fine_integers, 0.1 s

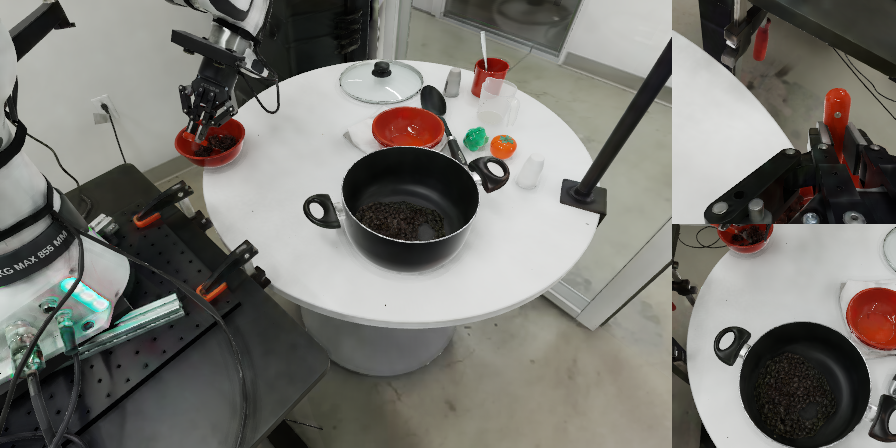R 317 216 113, -74 -13 -66, -38 89 25, 15. Camera 63 -464 579, 45 47 -76, 69 -72 -4
31749,21589,11348,5817,-22174,-805,1530

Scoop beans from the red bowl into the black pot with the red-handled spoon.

31855,21009,10904,5952,-22399,-1277,0
